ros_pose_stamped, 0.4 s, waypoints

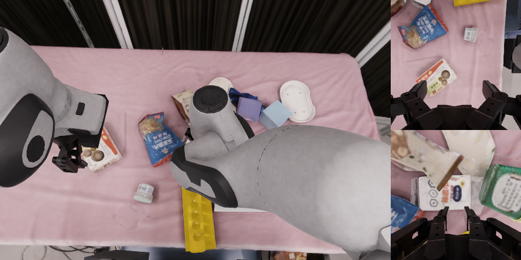R 411 -17 70, 1 -2 -100, -34 -94 2, 24. L 327 253 296, -1 1 -100, -100 1 1, 85. Camera 164 4 845, 36 2 -93, 7 -100 1
right_pose: {position: {x: 0.4106, y: -0.0172, z: 0.0702}, orientation: {x: 0.985, y: -0.171, z: 0.008, w: 0.009}}
right_gripper: {position: 0.0243}
left_pose: {position: {x: 0.3269, y: 0.2532, z: 0.2964}, orientation: {x: -0.704, y: 0.711, z: 0.009, w: 0.001}}
left_gripper: {position: 0.0849}

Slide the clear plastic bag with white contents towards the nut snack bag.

right_pose: {position: {x: 0.4141, y: -0.0063, z: 0.0573}, orientation: {x: 0.987, y: -0.158, z: -0.003, w: 0.003}}
right_gripper: {position: 0.0239}
